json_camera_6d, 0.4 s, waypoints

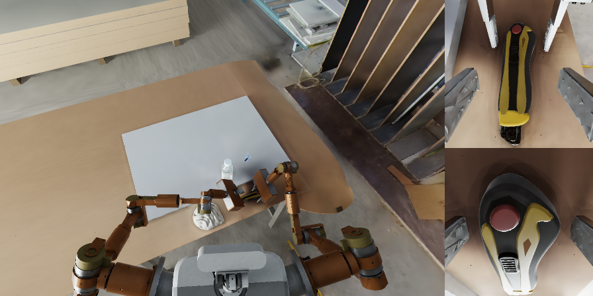R 189 262 1373, -32 60 73, 31 80 -51, 66. L 109 251 1302, 64 18 75, 38 77 -51, 52. Camera 1307, 0 -55 -83
{"right": {"position": [0.189, 0.262, 1.373], "rotation": [0.894, -0.062, 0.444, 0.311, 0.799, -0.515], "gripper": 0.066}, "left": {"position": [0.109, 0.251, 1.302], "rotation": [0.665, -0.613, -0.427, 0.382, 0.770, -0.511], "gripper": 0.052}}

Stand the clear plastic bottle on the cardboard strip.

{"right": {"position": [0.184, 0.227, 1.328], "rotation": [0.870, -0.191, 0.455, 0.418, 0.775, -0.473], "gripper": 0.066}, "left": {"position": [0.015, 0.251, 1.261], "rotation": [0.671, -0.697, -0.252, 0.542, 0.693, -0.475], "gripper": 0.084}}
